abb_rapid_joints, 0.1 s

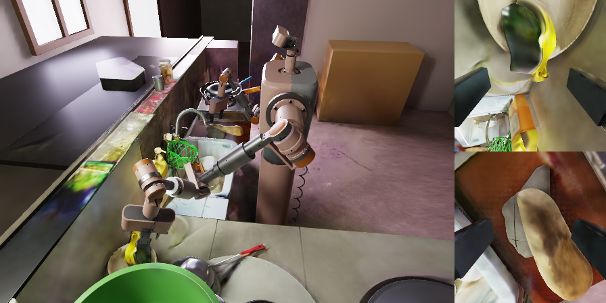R joints 120 -78 -82 -114 3 132 22, 390 -435 232, 20 -12 -97, -54 -84 0, 77. L joints -137 -92 47 -110 11 135 -61, 448 576 323, 37 -23 -90, 91 29 30, 78. Camera 92 1125 1059, 12 -82 -56, -99 -14 0
T_ROB_R: MoveAbsJ [119.7,-77.7,-81.7,-114.0,2.6,132.5,22.2], vmax, fine, tool0;
T_ROB_R: g_MoveTo 77.2;
T_ROB_L: MoveAbsJ [-137.0,-91.8,46.8,-110.1,11.1,135.5,-60.8], vmax, fine, tool0;
T_ROB_L: g_MoveTo 77.8;

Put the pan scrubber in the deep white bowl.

T_ROB_R: g_MoveTo 78.0;
T_ROB_L: MoveAbsJ [-136.0,-92.3,46.9,-108.3,11.1,133.6,-60.9], vmax, fine, tool0;
T_ROB_L: g_MoveTo 78.0;
